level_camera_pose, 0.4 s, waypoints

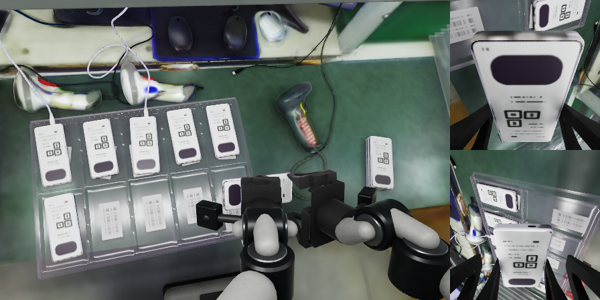R 217 567 68, -32 84 43, 14 49 -86, 78. L 158 595 77, 19 84 51, -12 -50 86, 62. Camera 772, 15 96 26, 99 -15 0
R554642267468584543514549414078 L540649269519584551488450586062

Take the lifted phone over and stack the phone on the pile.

R554641267467584544513550414080 L539649269519584551487450586021
